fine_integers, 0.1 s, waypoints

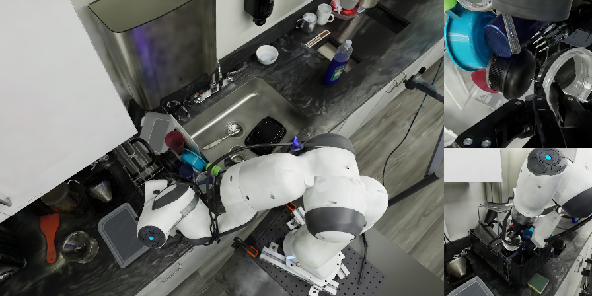R 502 209 238, 52 -44 -73, 12 89 -45, 9. Camera 98 344 1251, 31 -33 -89, -74 -67 -1
50241,20948,23761,-252,24989,-6434,920

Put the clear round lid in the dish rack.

51753,21829,17874,-50,25054,-6298,48
